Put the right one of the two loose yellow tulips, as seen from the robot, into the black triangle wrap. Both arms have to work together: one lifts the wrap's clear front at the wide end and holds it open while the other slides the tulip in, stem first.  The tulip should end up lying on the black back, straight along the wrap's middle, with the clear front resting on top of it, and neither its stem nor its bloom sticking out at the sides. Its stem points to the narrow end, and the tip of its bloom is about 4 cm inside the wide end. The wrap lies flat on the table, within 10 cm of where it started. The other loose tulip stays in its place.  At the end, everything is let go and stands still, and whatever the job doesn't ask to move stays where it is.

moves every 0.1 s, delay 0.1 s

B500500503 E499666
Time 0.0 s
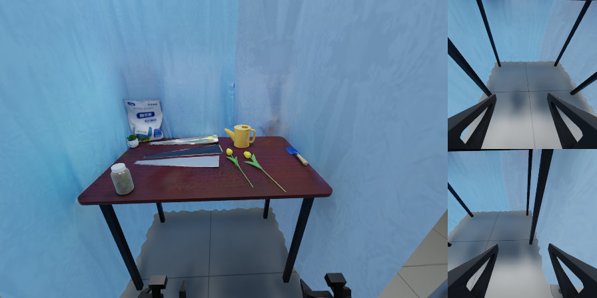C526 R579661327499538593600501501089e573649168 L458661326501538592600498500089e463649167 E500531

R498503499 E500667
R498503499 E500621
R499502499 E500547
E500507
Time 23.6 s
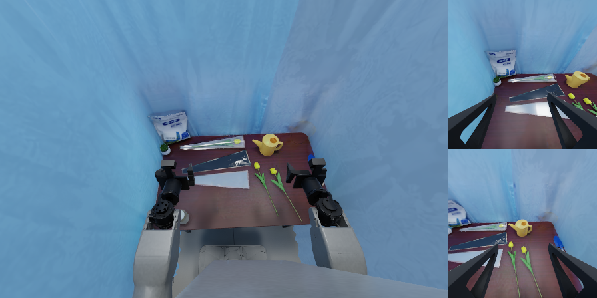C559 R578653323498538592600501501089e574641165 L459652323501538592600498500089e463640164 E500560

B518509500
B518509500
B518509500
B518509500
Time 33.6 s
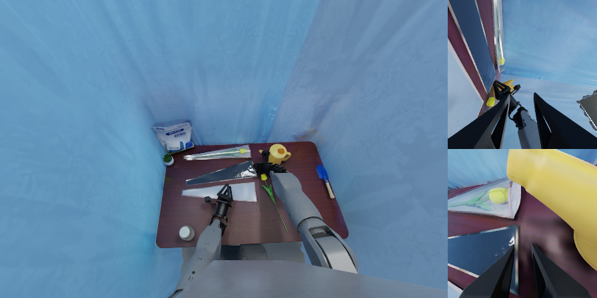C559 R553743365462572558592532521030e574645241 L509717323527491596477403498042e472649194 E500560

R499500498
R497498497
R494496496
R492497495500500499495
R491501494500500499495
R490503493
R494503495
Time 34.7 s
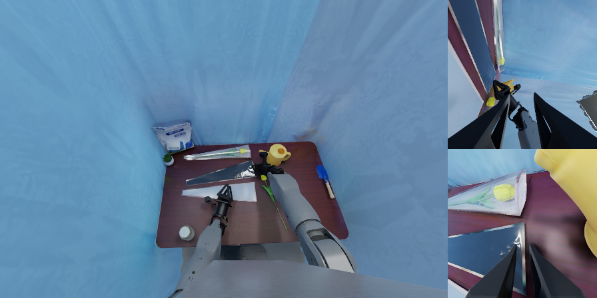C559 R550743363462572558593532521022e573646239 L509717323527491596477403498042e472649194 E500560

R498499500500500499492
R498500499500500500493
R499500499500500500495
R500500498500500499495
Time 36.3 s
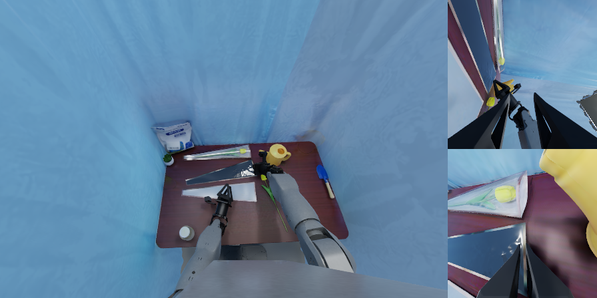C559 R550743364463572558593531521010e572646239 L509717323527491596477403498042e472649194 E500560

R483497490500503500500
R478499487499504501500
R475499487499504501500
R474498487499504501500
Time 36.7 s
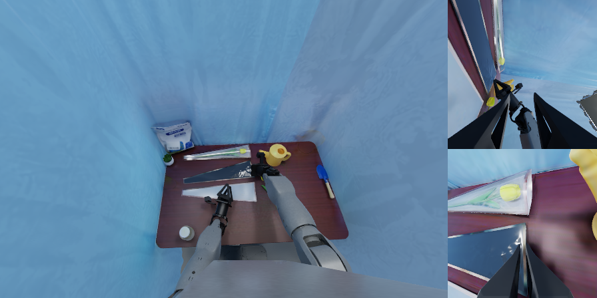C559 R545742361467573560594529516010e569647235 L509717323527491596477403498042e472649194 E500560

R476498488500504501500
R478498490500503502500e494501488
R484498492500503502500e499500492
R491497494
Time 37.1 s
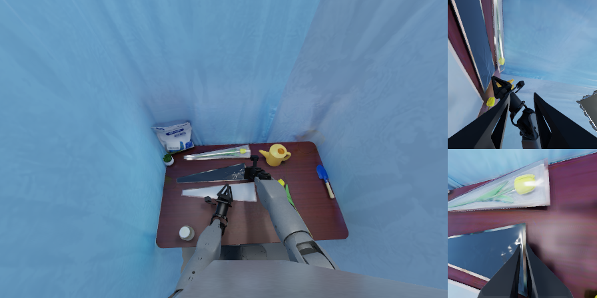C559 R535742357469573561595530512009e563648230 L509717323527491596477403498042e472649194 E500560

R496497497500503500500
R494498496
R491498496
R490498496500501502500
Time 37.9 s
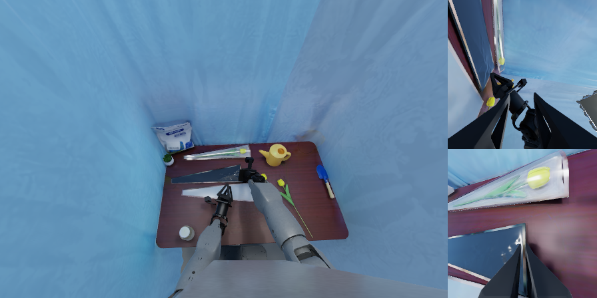C559 R529741354471573562595530509008e563648227 L509717323527491596477403498042e472649194 E500560

R502498500
R501498500
hold
hold
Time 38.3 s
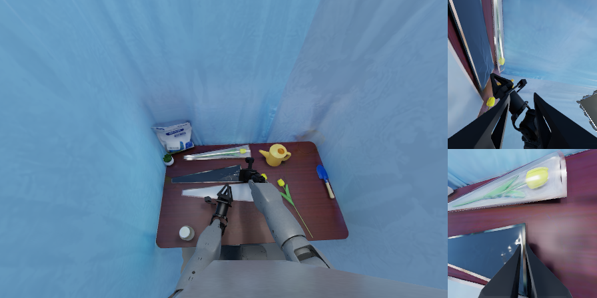C559 R530741354472573562595530508008e563648227 L509717323527491596477403498042e472649194 E500560

hold
hold
R499498500
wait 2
R499491500500501499500 L500501501
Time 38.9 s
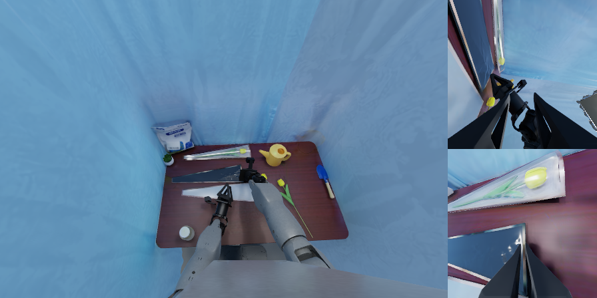C559 R530741354472573562595530508008e563649226 L509717323527491596477403498042e472649194 E500560

R498483500501502498500 L500503502
R496478500500501497500 L500506504500501500500
R496478498500501497500 L501507506
R495476499500501497500e505500490 L501509508500502500500
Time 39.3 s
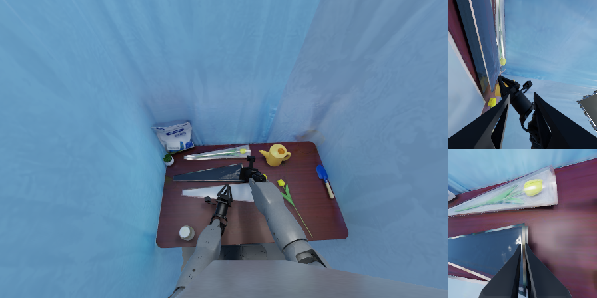C559 R531735355476573563596527505008e563649223 L509720324528491596477403498042e472649196 E500560

R493476498500500498506e506500491 L501509509e493501519
R493476498500499497500 L501509510500502500500e493501520
R498477499500500497500 L499509512
R496477499500500497500 L498506517500501501500
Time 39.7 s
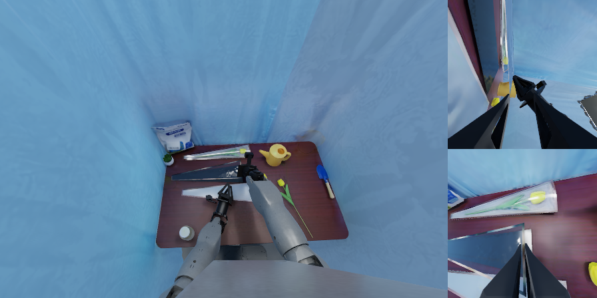C559 R528726354479574564597524505006e564650220 L510724327530491595476403499042e471650203 E500560

R494478499500500497500 L504501520
R495485499e507499498 L505498515
R495493499e509499501 L507496513
R499498500 L508496511
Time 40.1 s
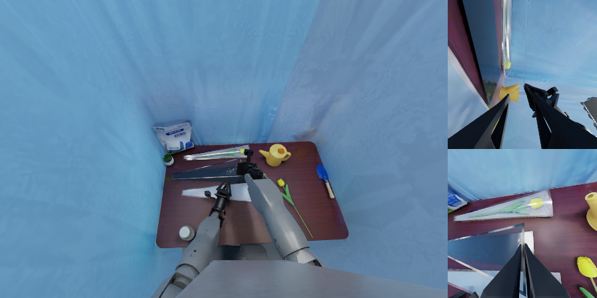C559 R527719354481575564598521504006e564650218 L509726333531491595477403499042e471650211 E500560

R506498502501500499506 L507498510
R504498502 L506498509e498498510
R500498502 L506497509e497498510
R499498501 L503497507
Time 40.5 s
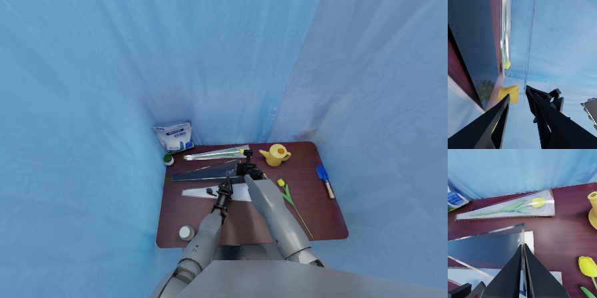C559 R527719353481574564598521505006e566650218 L512726336531491595476403499042e472650214 E500560

R499497501e507499504 L498498507
R499498501e508499504 L500499506
R503498502 L501499506
R502499501 L501498505
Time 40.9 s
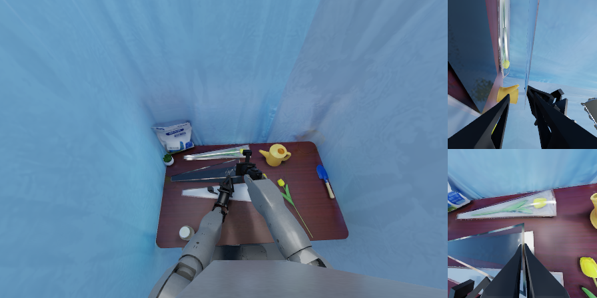C559 R526718354481574564598521505005e567650218 L512725338532491594476403499042e472650217 E500560

L501498503
hold
hold
hold
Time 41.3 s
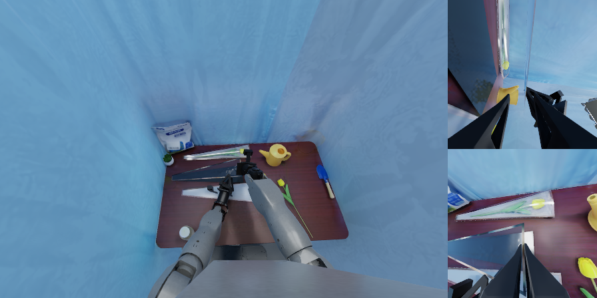C559 R527718354481574564598521505005e567650219 L512725340532491594476403499042e472650218 E500560

hold
hold
hold
hold
hold
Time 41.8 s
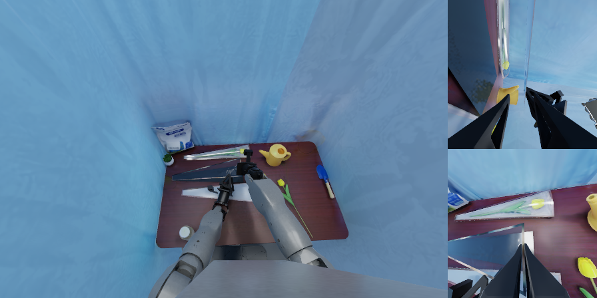C559 R527718354481574564598520505005e568650219 L512725340531491595476403499042e472650218 E500560

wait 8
R500498500
hold
hold
hold
hold
hold
L500499500500500500492
L500499500500500500492
L500498500500500500485
L500498500500500500485
L500499500500500500485
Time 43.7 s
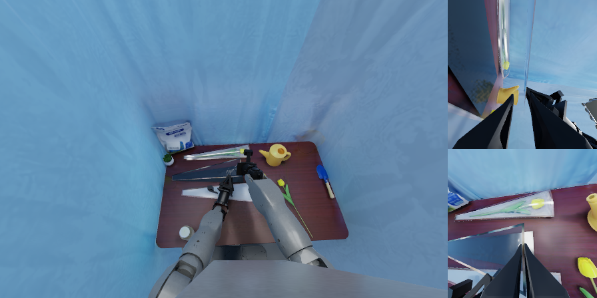C559 R528718354481574564598520505005e568650219 L512725339531491595476403499024e472650218 E500560

L500499500500500500488
L500499500500500500490
L500500500499500501493
hold
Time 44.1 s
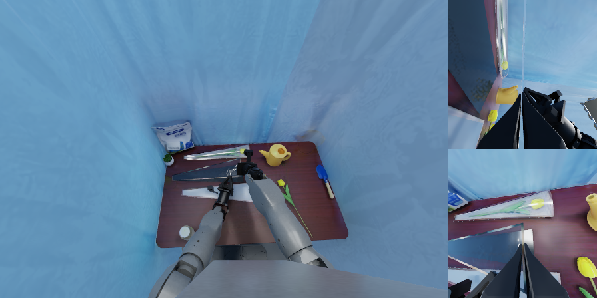C559 R528719354482574564598520505005e568650219 L512725340531490595476403498002e472650218 E500560

hold
R499498500
R498499500
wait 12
R500498500
hold
hold
hold
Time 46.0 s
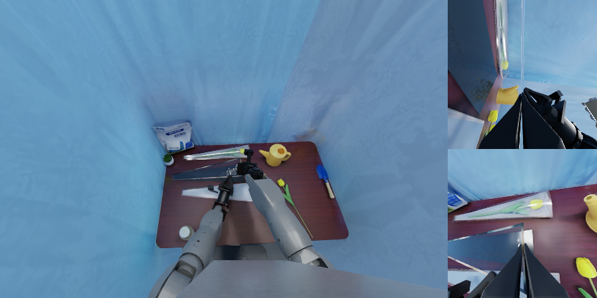C559 R528718354482574565598520504005e568650219 L512724340531491595477403498001e472650218 E500560

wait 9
R502498499499500500540
R504497499499500500540
R514494499500501500537 L500495500
R523491498501501499517 L500496500
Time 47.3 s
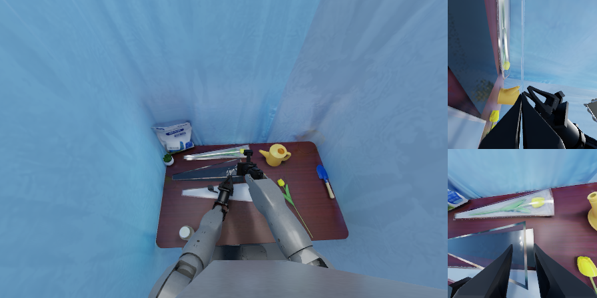C559 R528718354481575563598521506043e569650218 L512725340531492595478403499000e472650218 E500560

R534494493499500498506 L500496500
R542497490497500497500 L500497500
R545500488494497494500 L501498500
R543503488491495492500 L501498500
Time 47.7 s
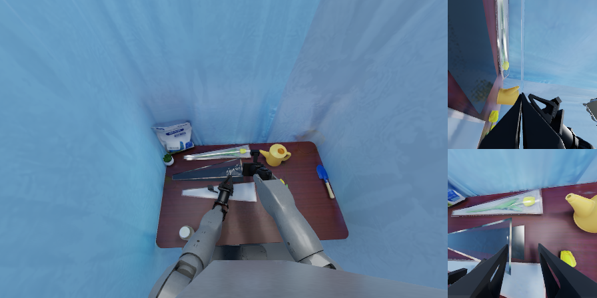C559 R538716350481578560598518507053e576650216 L512725340531492595477403499000e472650218 E500560

R529501495494497495500 L500498500
R528501496494497495500e528495507
R531501494492494494500e534493511
R529499498495495494500
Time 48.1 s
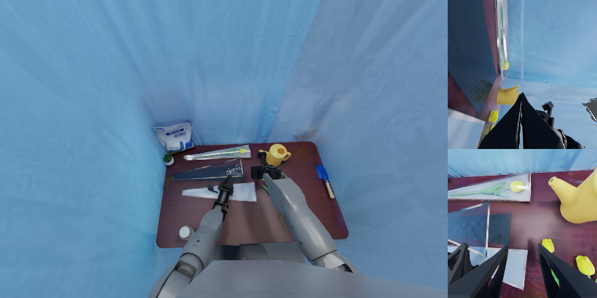C559 R547720344482586548598513514053e585649216 L512725340531492595477403499000e472650218 E500560

R540499500495497492500
R538502494491495491500
R527501496494496494500e530490513
R530500498495496494500e548483521
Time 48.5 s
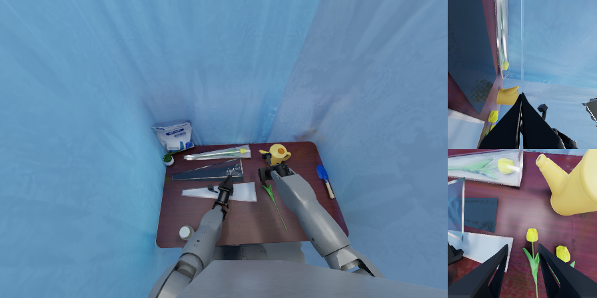C559 R558721341486592536598507520053e597647220 L512725340531491595477403499000e472650218 E500560

R540502496492494491500
R541500500494495491500e560470533
R550499501492495490500e564461541
R554499499491494489500e563454547
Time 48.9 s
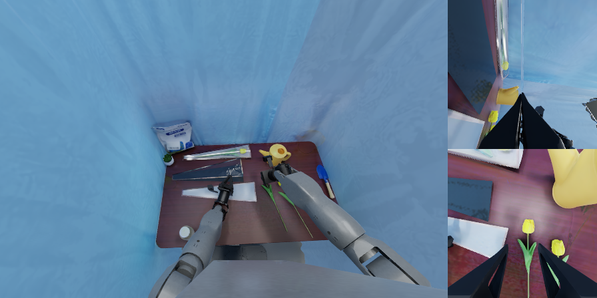C559 R563724336488596526596505528053e613640228 L512725340531491595477403498000e472650218 E500560

R548497503493495490500e549460540
R546497504494496491500e540461538
R542497506495496492500e531465534
R535497508496497493500e522471529
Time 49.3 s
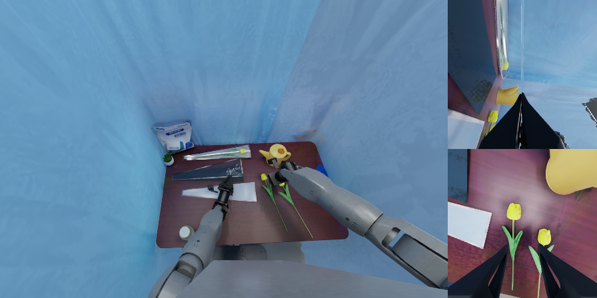C559 R575726331495599513593500536053e629629240 L512725340531491595477403498000e472650218 E500560

R526495511498498495500
R516496512
R508501508501500498500
R505505502500499498500e504488516
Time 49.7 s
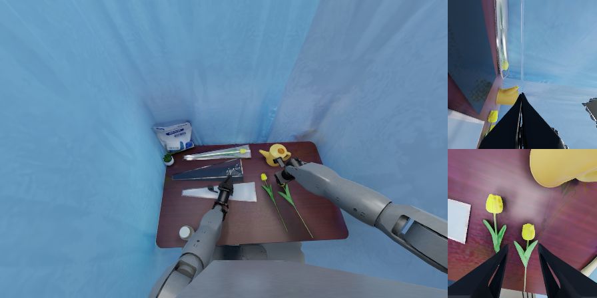C559 R584727333501600509592496538053e634622247 L512724340531491595477403498000e472650218 E500560

R504506501e505485518
R507499510501500499500
R510494519
R511497515502501498500
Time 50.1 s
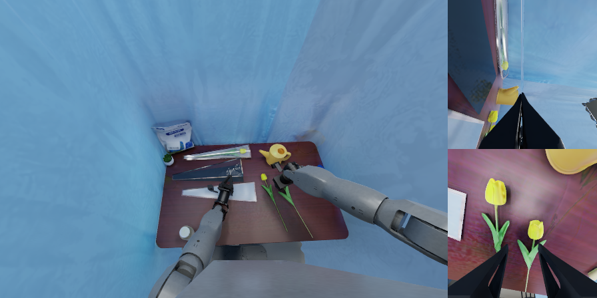C559 R583731329501600505591497541053e635619251 L512724340531491595477403498000e472650218 E500560

R505500506e502490511
R502499502e503491509
R502494508
R503491514503501500500
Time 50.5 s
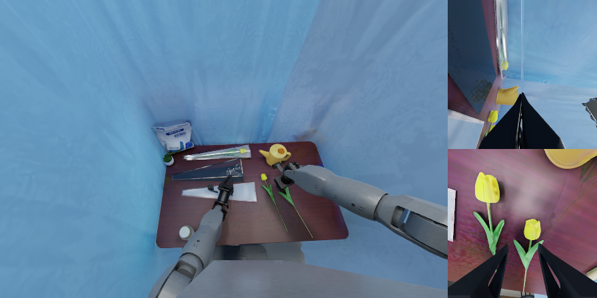C559 R585733329502600504591497541053e635617254 L512724340531491595477403498000e472650218 E500560

R504494510
R504496506
R502497504
R501498502
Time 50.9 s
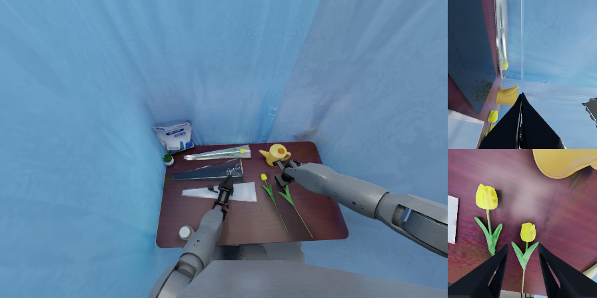C559 R586732331502600505591496540053e635617254 L512724340531491595477403498000e472650218 E500560

R500498502
R500498502
hold
R500498501
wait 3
R501502501
R502506502
R503512504
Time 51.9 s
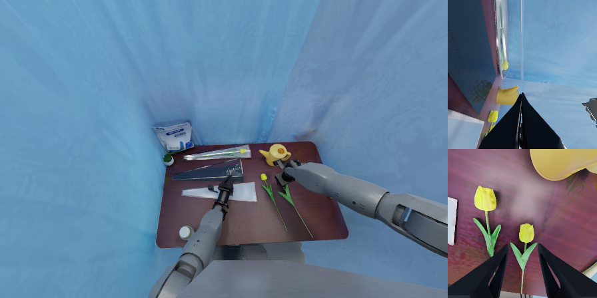C559 R587732332502600506591495540053e635617255 L512724340531491595477403498000e472650218 E500560

R501515504e493496514
R498513502e493494515
R497507506
R498503510
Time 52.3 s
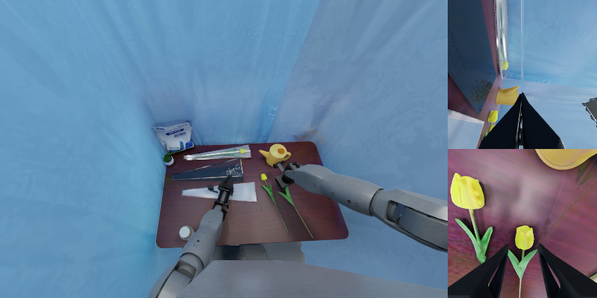C559 R588738332503600505591495541053e633616258 L512724340531491595477403498000e472650218 E500560

R498505504
R498507499
R498507498e497494509
R498507498e497494510
